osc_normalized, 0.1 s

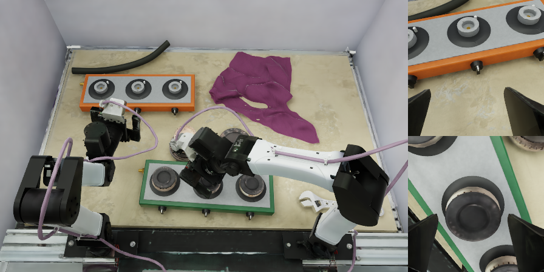R 175 14 92, 22 41 -89, 87 -49 0, 87. L 371 275 101, 97 -16 -21, -18 -98 -7, 88. Camera -175 32 962, 49 -1 -87, 1 -100 1

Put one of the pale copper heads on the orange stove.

[0.006, -0.037, 0.064, 0.025, -0.016, -0.046, -0.99, -0.009, -0.064, 0.043, 0.010, 0.038, -0.042, -1.00]
